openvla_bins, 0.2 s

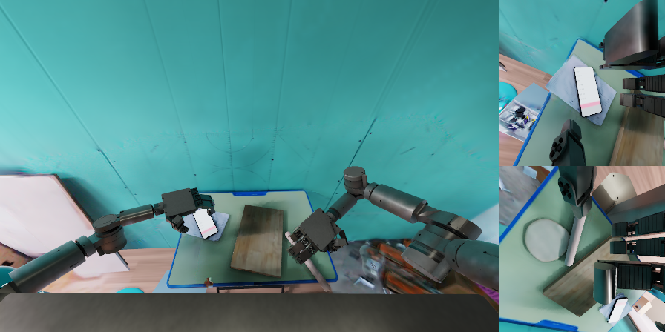R 214 310 632, -3 73 68, 99 -7 11, 47, tips -59 -63 139, -71 -119 138, -46 -135 136, -5 -90 64. L -226 217 707, -4 78 62, 60 -48 64, 91, tips -59 64 141, -78 163 130, -58 192 129, -11 105 33. Base. Camera 753, 0 -75 -66

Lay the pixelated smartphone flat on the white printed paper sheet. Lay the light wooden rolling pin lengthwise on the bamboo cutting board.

129 130 132 128 130 128 103 128 128 128 128 128 128 128 128 128 128 128 128 128 128 128 128 128 128 182 128 128 128 128 128 128 128 128 128 128 128 128 128 128 128
